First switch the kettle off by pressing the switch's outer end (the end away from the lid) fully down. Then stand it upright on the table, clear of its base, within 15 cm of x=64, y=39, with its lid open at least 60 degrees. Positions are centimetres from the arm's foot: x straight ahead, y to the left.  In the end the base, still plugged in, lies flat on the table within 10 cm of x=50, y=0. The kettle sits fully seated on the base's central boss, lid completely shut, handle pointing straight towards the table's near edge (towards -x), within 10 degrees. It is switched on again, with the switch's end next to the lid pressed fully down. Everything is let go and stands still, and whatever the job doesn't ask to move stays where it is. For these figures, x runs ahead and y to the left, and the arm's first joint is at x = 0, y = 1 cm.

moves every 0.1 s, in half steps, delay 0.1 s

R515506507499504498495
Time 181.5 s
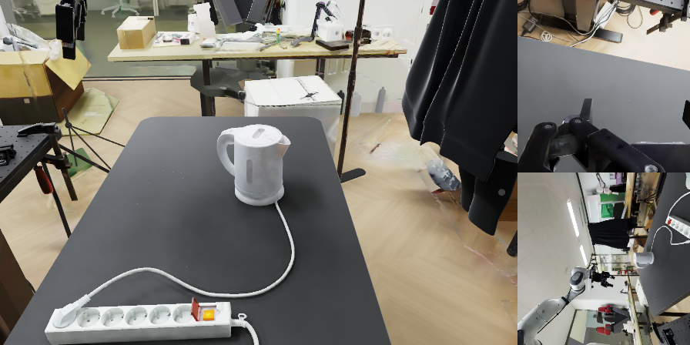C533 R411551441474596509483486598088e317444428

R531512512498508497495
R552522525497510492486
R560526529496512491490
R549520524497512492492
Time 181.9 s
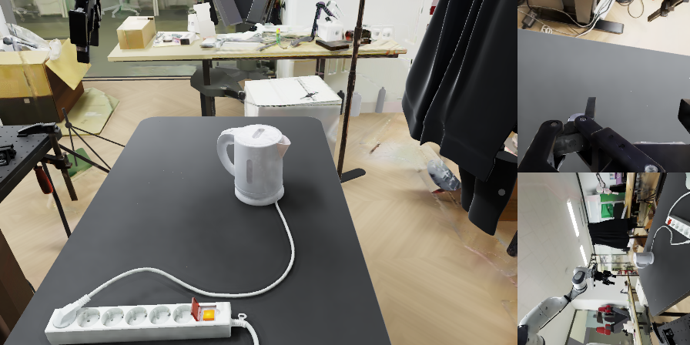C533 R420555445479597508490489599072e322445428

R551520523497512492489
R558520523496512491488
R562526529496512491490
R561526528494514492488
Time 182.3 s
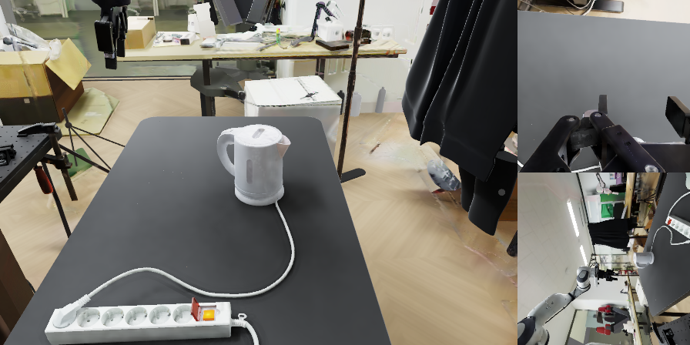C533 R431560450486599507498492600061e331446430

R562522525496514491488
R563524526496514491490
R563526526496514491488
R565526525494514492488
